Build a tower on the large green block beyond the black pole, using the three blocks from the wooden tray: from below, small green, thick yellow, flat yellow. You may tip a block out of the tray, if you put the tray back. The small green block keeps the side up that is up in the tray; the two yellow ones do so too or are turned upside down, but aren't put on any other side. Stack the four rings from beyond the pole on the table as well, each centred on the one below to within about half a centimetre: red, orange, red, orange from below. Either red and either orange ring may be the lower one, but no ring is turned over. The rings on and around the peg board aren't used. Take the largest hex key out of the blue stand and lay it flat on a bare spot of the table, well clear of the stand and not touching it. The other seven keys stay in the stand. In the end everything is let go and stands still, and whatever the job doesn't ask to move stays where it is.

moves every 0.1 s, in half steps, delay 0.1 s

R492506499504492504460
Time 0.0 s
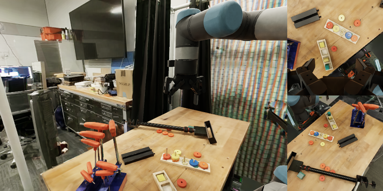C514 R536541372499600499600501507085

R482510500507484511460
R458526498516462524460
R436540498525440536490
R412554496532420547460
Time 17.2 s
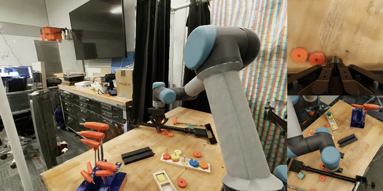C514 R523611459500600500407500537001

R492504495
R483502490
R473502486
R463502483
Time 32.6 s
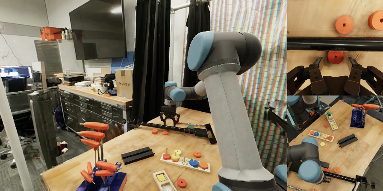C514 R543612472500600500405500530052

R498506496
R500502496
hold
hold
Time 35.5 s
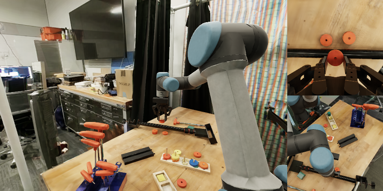C514 R528596465500600500405500530033

R438522474
R463520485
R481518490
R491514493
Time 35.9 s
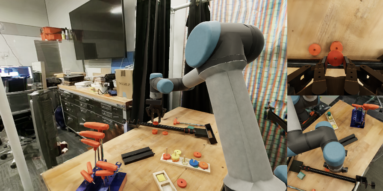C514 R519597461500600501405500530033

R496512496
R498510496
R500508498
R502506498
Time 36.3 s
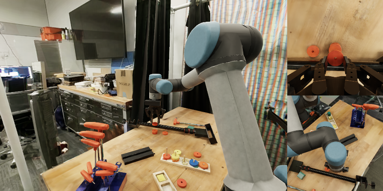C514 R518598461500600500405500530033

R502502500
hold
hold
hold
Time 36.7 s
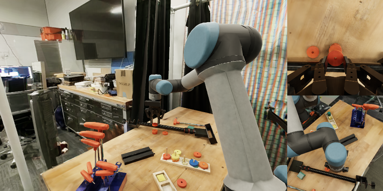C514 R518599461500600500405500530033

R500512496
R499526492
R499540492
R499548494
R498548496
R498544498
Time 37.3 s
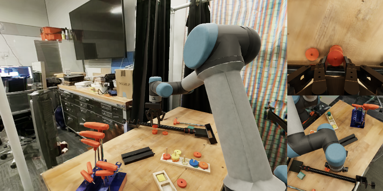C514 R518603460500600500405500530033

R498534498
R496526498
R496516498
R496510500
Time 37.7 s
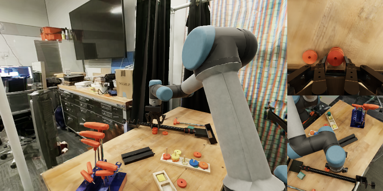C514 R518607460500600500405500530033

R498504500
hold
hold
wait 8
R498504498500500500515
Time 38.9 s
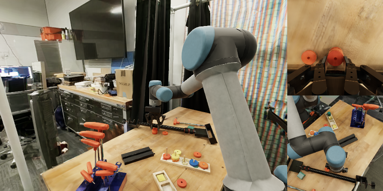C514 R518608460500600500405500530033

R498504498500500500515
R498490498500500500515
R500476498500500500515
R517458491500500500512
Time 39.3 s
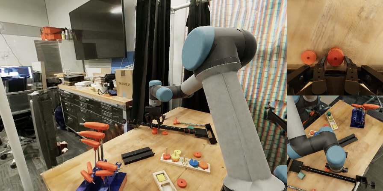C514 R518608460500600500405500530042

R535440489
R570450482
R601468473
R601492473
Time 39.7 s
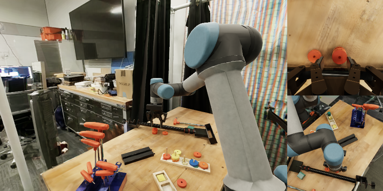C514 R521604458500600499405500530048

R593508476
R564510484
R541506492
R524500496
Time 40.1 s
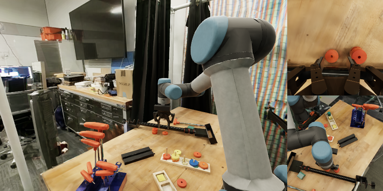C514 R532605455500600499405500530048

R514496499
R508492501
R504492502
R502492502
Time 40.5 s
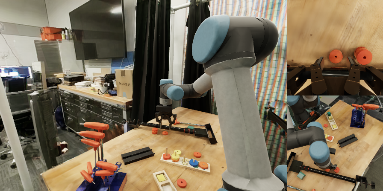C514 R534605454500600500405500530048

R500494502
hold
hold
hold
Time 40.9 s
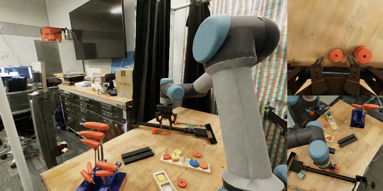C514 R534604455500600500405500530048

hold
R498514502500512500500
R496528502500524500500
R496540502500524500500
R496550500500520500500
R498550498498512500500
R498548498498506500500
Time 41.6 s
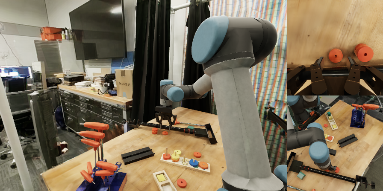C514 R534607455500600501408500539048

R498538496
R498532496
R498524496
R498518496
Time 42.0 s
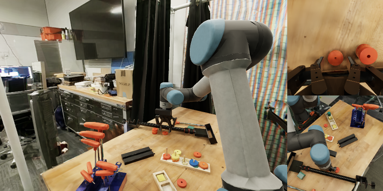C514 R534611455500600501408500540048

R498514496
R498512496
R498510496
R498508496
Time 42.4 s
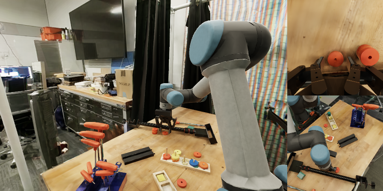C514 R534612455500600500408500540048

R498504498
hold
hold
hold
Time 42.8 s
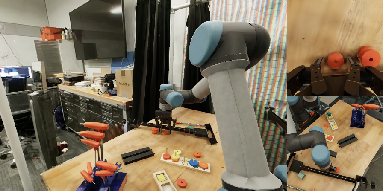C514 R534613455500600500408500540048

hold
R502498500500500500460
R502498500500500500460
R502498500500500500460
hold
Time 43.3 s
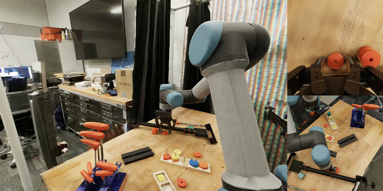C514 R533613455500600500408500540042

R500496500500500500465
R500494500500500500467
R496490496500500500467
R495486493502500500467
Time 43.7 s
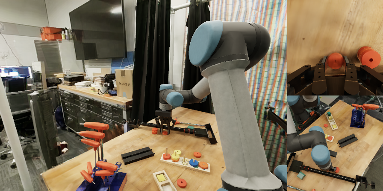C514 R534613455500600499408500540033

R482446500
R471406507
R439398527
R412402544
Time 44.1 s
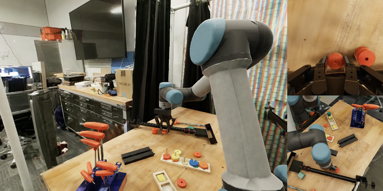C514 R532609454500600500408500540033

R409428548
R416454545
R439474533
R460488520
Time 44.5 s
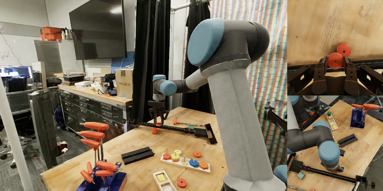C514 R522599459500600500408500540033

R477496512
R487498507
R494500503
R496502502
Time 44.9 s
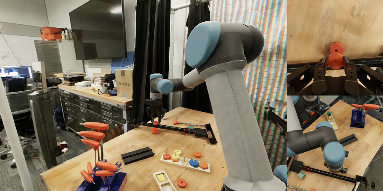C514 R519598461500600500408500540033

R500502502
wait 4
R499512490
R494524481
R492534477
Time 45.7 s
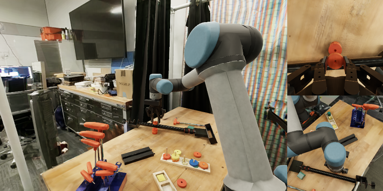C514 R518598461500600500408500540033

R492542477
R494540481
R495538488
R497532492
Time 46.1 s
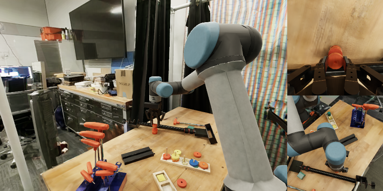C514 R517602459500600501408500540033

R499524494
R498518496
R500512496
R500508496
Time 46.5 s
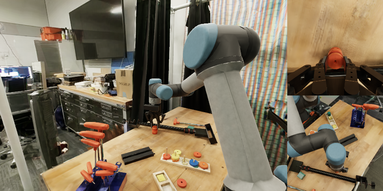C514 R517605459500600501408500540033

R500506496
R500504496
R500504496
R500502496
hold
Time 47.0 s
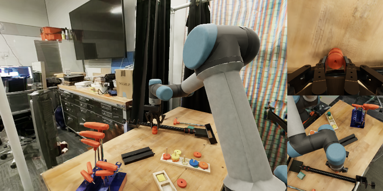C514 R517606459500600501408500540033

hold
hold
R498500500498500500540
R498500500498500500540
R498492500498500500540
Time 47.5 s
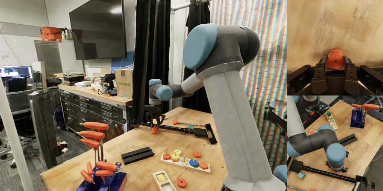C514 R517606458500600500408500540033

R498482500500500500540
R499450490500502500537
R498420480500506502523
R497412440498516504510
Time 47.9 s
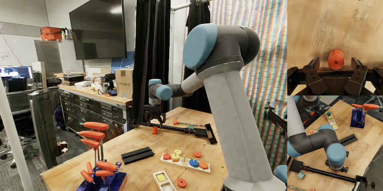C514 R517605458500600499409501541070

R497414403495526508500
R495436355493538511500
R495456317491548513500
R493474291489554515500
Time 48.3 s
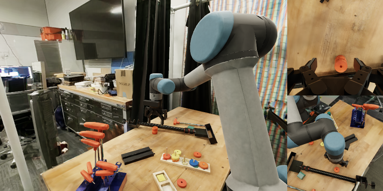C514 R517596447498600497413499549077

R492484276486558517500
R493488268486560517500
R493492266486562517500
R493492264486562517500
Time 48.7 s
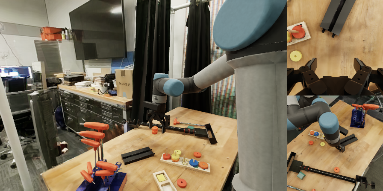C514 R516594421491599493427498568077

R493494264486562517500
R493498270486560517500
R494502275486558517500
R494522301489552515500
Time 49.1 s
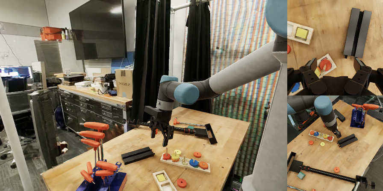C514 R516594393482598491447498585077

R496540325491546515500
R496544365493536511500
R497542401495526510500
R498530438497516506500
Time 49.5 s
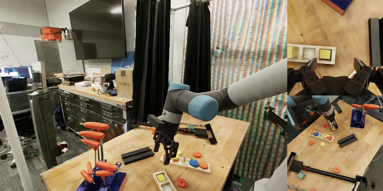C514 R515598371475596490464500593077

R497516464500510504500
R498508482
R497500492
R498498498
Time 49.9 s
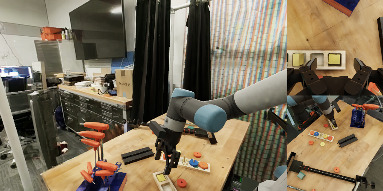C514 R515601365473596491470501595077

R498496500
R498496502
R498496502
hold
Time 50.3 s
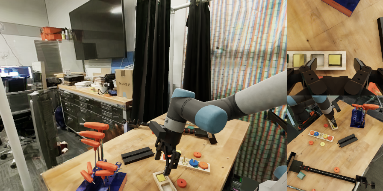C514 R515601365472596491470500595077

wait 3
R504524500
R506550501
R506566499
R506578499
R504570498
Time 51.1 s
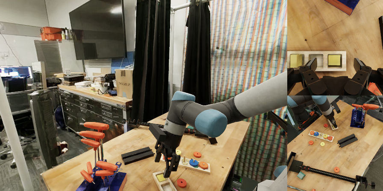C514 R515604365472596492470499595077

R504558498
R504540498
R504526498
R504516498
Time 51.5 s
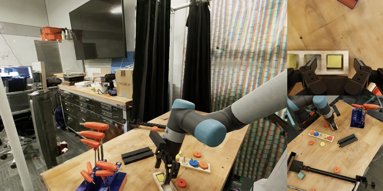C514 R515611365472596492470499595077

R502510498
R502508498
R502504500
hold
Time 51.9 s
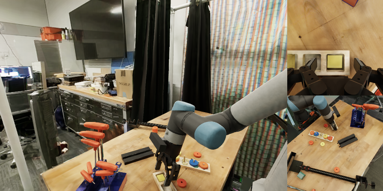C514 R515613365472596492470500595077

hold
hold
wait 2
R498498500500498500460
R498498500500498500460
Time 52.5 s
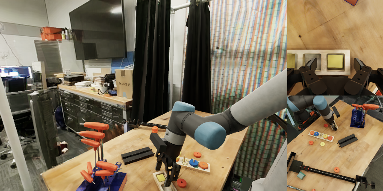C514 R516613364472596491470500595077

R498498502500500500460
R498496502
R498494502500500500460
R500490500500500500460
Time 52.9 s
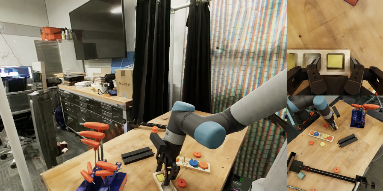C514 R516613365472596491470500595058

R500454500500500500460
R500420500500500500460
R499384508500496500490
R499358514500492500490
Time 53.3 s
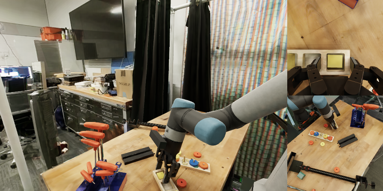C514 R516609365472596491470500595058

R493368556500474500490
R490384593500458500490
R485420647500436500490
R483450689500418502490
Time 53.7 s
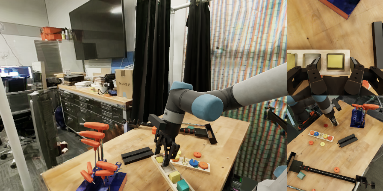C514 R515593370474596488461501592058

R480474719500406502490
R480490739500398502490
R480508745500394500490
R480522747500392500490
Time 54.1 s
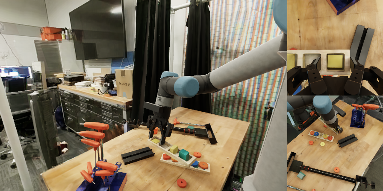C514 R512588394479596480431500572058

R481558727500402500490
R483590707498410500490
R487614664498430500490
R490628628498446500490
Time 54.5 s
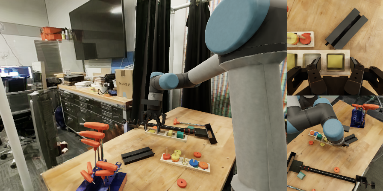C514 R509593422489596473407500537058

R495620582500464500490
R497610550500480500490
R499586528500490500490
R503566514
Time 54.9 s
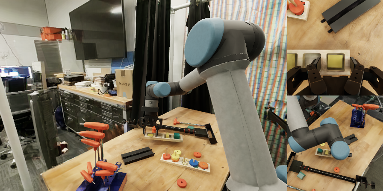C514 R508607434494596471402500520058

R503544506
R504530502
R504518500
R504514498
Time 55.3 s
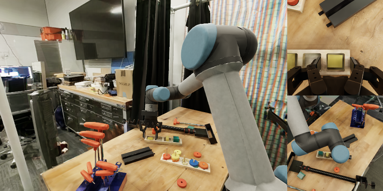C514 R508612435494596471402499519058

R504510498
R504510498
R502508498
R502506498
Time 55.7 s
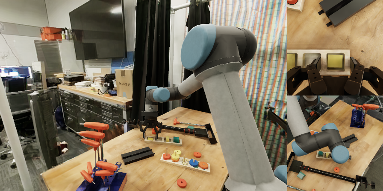C514 R508613435494596471402500519058

hold
hold
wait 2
R500502500500500500515
R500502500500500500515
